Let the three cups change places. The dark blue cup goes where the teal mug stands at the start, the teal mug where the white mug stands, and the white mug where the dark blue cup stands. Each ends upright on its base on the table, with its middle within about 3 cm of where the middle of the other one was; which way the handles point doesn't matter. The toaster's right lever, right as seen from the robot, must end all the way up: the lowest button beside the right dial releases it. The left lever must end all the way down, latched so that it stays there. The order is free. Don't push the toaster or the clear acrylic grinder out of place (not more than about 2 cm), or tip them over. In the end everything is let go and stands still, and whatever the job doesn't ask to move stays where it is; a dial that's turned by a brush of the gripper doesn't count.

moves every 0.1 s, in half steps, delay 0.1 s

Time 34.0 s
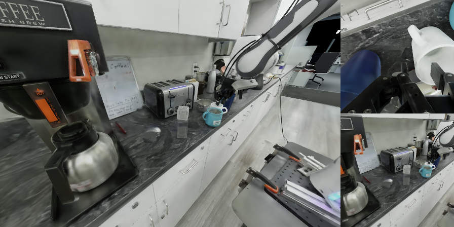C528 R576570407492598520408501462038e632443312

R456460401496464499500
R453494396496464499500
R466508418494472499500
R462504425496476501500
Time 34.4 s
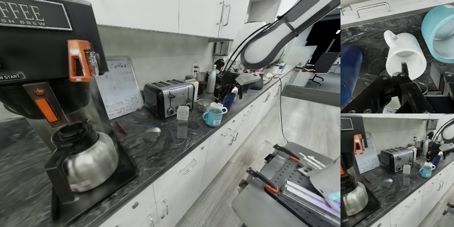C528 R568563396490598520414501449038e637441304

R460496433498478501500
R456490434498480501500
R459486437498482501500
R473488450498486501500
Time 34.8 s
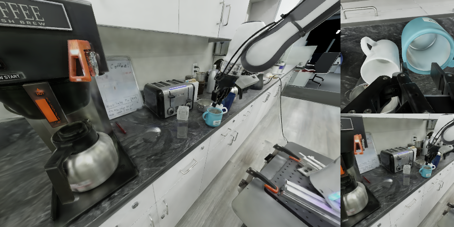C528 R561564387489598518419501441038e637441302

R482488457498488501500
R486488462498490501500
R488488464498492501500
R489488467496492501500
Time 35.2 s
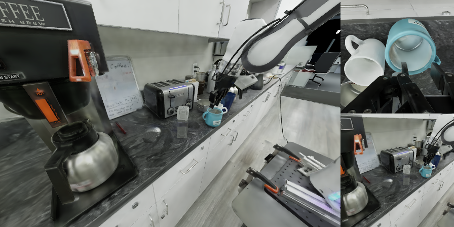C528 R557564383487598518422501437038e637441301

R491488469496494501500
R493488470496494501500
R493488470496494499500
R493488470496494499500
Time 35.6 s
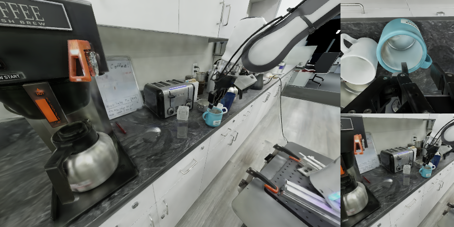C528 R554563380486598518424501435038e637441300

R496490472496496499500
R501490478
R505492481
R506492483
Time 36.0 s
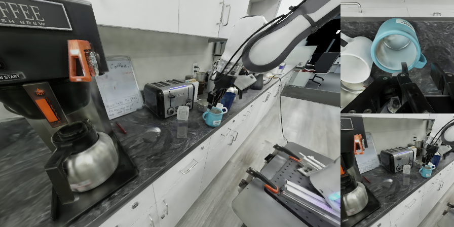C528 R553563379486597518425501434038e637441300

R506492483
R506492483
R505492487
R506494491
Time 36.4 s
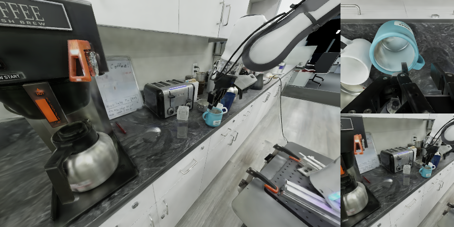C528 R553562377486598516424500435038e638441299

R507498497
R506500501
R505502503
R503502505
